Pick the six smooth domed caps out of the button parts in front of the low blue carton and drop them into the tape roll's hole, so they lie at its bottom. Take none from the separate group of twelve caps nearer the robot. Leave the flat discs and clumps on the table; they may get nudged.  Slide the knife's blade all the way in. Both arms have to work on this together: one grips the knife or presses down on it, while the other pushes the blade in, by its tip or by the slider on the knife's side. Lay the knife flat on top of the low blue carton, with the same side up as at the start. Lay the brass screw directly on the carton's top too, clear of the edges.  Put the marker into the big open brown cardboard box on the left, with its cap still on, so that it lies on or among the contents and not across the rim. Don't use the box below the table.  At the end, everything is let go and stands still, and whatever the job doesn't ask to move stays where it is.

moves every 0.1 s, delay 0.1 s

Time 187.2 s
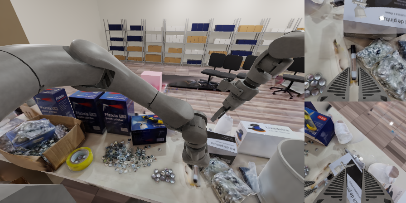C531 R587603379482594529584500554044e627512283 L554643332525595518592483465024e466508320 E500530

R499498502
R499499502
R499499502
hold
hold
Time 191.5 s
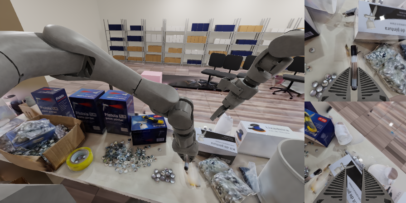C531 R586602380481594529584500555044e627512283 L543634339524595517592483464017e453501320 E500530

L472491512
L467489516
L478491512
L477492511
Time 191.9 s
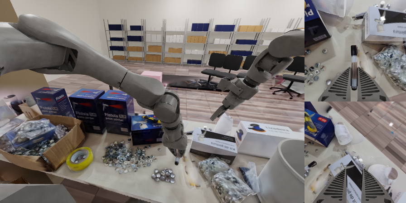C531 R586602380481594529584500555044e627512283 L532630343524595517592483464017e444496319 E500530

L471492511
L466490514501500500500
L477492511
L477493508500501500500
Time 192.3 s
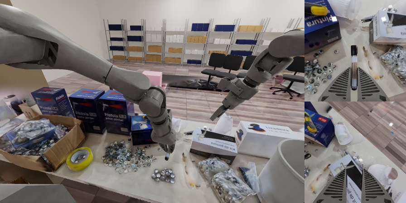C531 R586602380481594529584500555044e627512283 L520628348524595518592484464017e434493317 E500530

L470493507500503501500
L464492508501503501500
L476493506
L476494505501501500500
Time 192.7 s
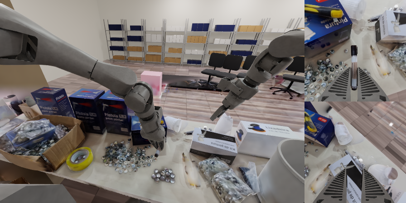C531 R586602380481594529584500555044e627512283 L508626350523596517591485460017e426490313 E500530

L470494505501503501500
L465493505500503501500
L476494504
L476494504501502500500
